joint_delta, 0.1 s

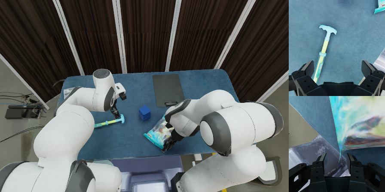R joints 22 -1 -10 -169 50 135 -114, 197 -115 51, -39 47 -79, 44 -66 -61, 36. L joints -6 -27 -2 -156 -1 128 6, 364 200 231, -1 0 -100, -85 -52 0, 85. Camera -118 39 1098, 56 -2 -83, -3 -100 1

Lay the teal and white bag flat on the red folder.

R507518502509507508498501 L500500500500500500500501
